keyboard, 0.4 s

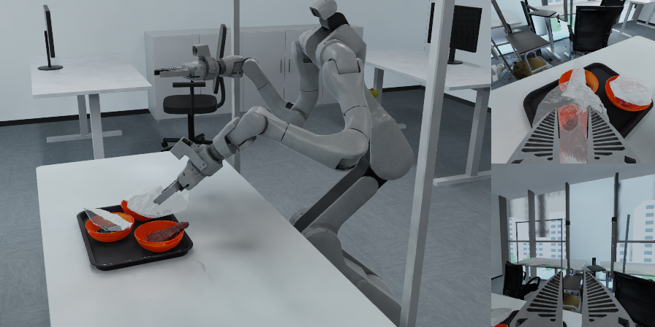R -310 402 2059, -79 -3 -61, -61 0 79, 35. L -263 695 1584, -72 67 16, 21 -1 98, 53. Base. Camera 864, 0 34 94, 100 0 0

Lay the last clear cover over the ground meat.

L> d3 f24 w1 x40
